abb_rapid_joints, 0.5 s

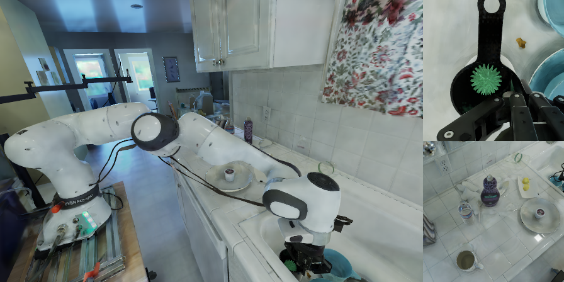R joints -25 81 -36 -52 44 122 109, 556 -524 -123, 0 1 -100, 23 -97 -1, 5. Camera 158 -687 486, 47 80 -38, 85 -53 -7
MoveAbsJ [-24.8,81.4,-35.7,-51.7,43.9,122.5,109.2], vmax, fine, tool0;
g_MoveTo 5.4;

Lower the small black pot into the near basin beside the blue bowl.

MoveAbsJ [-28.0,85.8,-32.5,-44.1,39.5,122.5,113.9], vmax, fine, tool0;
g_MoveTo 0.0;
